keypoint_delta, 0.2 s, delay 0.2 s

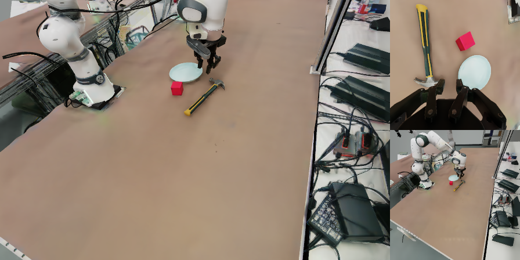R -14 557 887, -21 96 20, -75 -29 59, 31. Camera 646, -8 75 66, 99 11 0

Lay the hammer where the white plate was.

R506504473548501454515516479
